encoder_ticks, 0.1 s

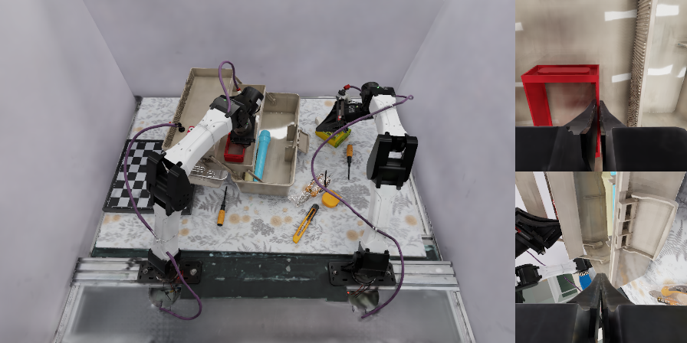R joints -6 135 124 -72 -66 8, 455 -191 172, 14 90 -42, -6 -41 -91, 0. L joints -34 118 116 -65 -11 -25, 392 67 163, 43 -5 -90, -10 -99 0, 2. Camera -190 -3 947, 52 3 -86, 1 -100 -2
1985,3585,3460,1231,1302,2140,0,1664,3391,3369,1308,1918,1764,2

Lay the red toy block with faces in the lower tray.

1985,3585,3460,1231,1302,2140,0,1664,3391,3369,1308,1920,1764,21
